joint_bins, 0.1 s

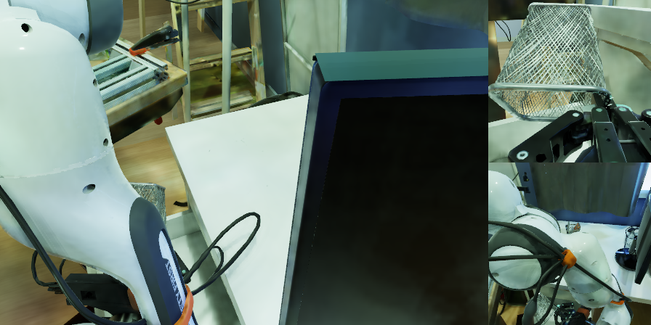R joints -14 87 -11 -74 39 75 0, 328 0 -85, -62 78 -11, 78 63 6, 5. Camera 717 -219 501, -48 55 -68, 75 66 0

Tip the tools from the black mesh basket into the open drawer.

127 127 129 127 127 129 128 1
